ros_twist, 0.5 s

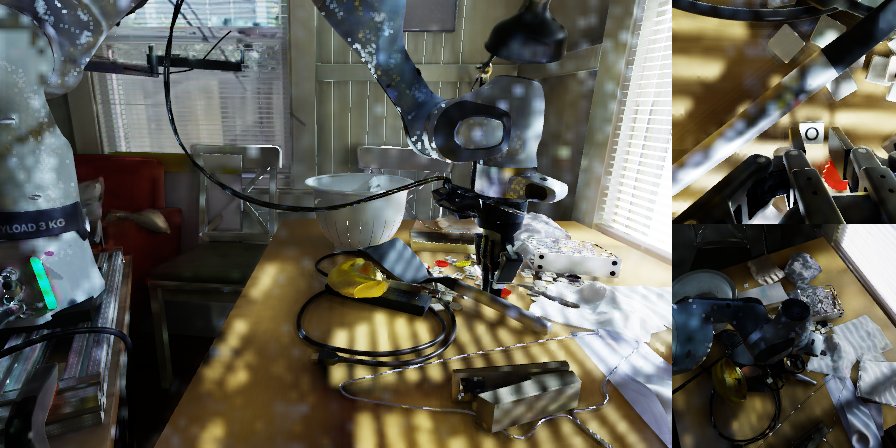R 665 -201 21, 0 0 -100, 37 93 0, 25. Camera 151 -671 315, 40 88 -27, 91 -42 1

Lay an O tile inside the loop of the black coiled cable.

twist: {linear: {x: 0.001, y: 0.000, z: -0.009}, angular: {x: 0.00, y: 0.00, z: 0.00}}
gripper: {position: 0.026}
